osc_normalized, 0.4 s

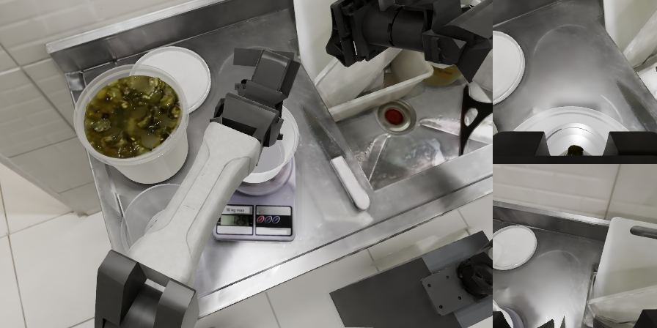R 440 -222 220, 78 21 -59, 25 -97 0, 46. L 392 -47 110, 54 -26 -80, -45 -89 -1, 17. Camera 84 99 764, 35 -14 -92, -38 -93 0

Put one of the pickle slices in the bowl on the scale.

[0.000, 0.000, 0.000, 0.000, 0.000, 0.000, -0.23, 0.010, -0.007, -0.074, 0.003, 0.019, -0.001, 0.56]
